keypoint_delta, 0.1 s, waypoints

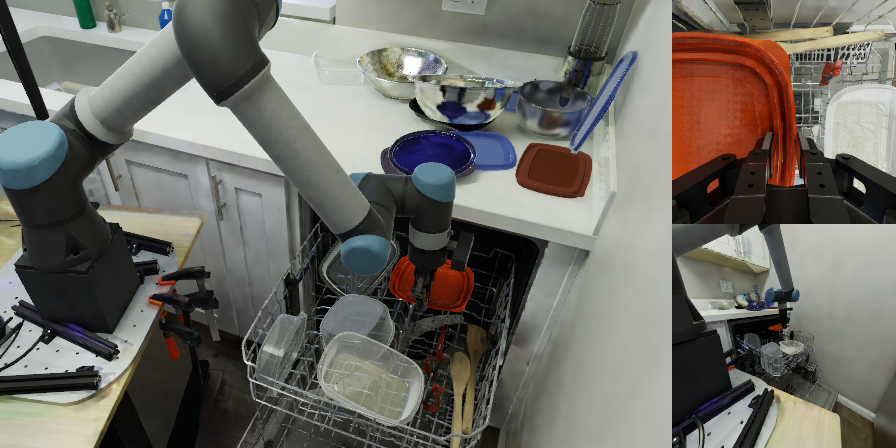R 189 787 714, 4 100 -7, -38 -5 -93, 18. Camera 654, 1 64 77, 100 -1 0

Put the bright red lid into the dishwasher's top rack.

R518537521493499484507501518
